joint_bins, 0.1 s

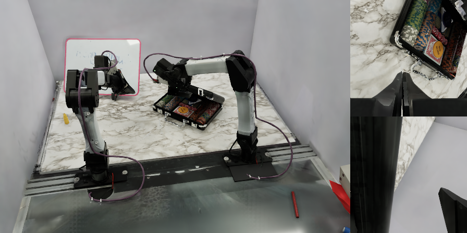R joints 50 102 81 -45 55 -29, 345 -126 185, 77 -35 -54, 49 -23 84, 86. L joints -7 89 59 -9 36 -28, 375 147 153, 55 -65 -52, -19 -70 69, 0. Camera -797 143 928, 77 -13 -63, -17 -99 0

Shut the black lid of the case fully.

134 134 129 123 130 139 255 127 131 132 121 124 121 2
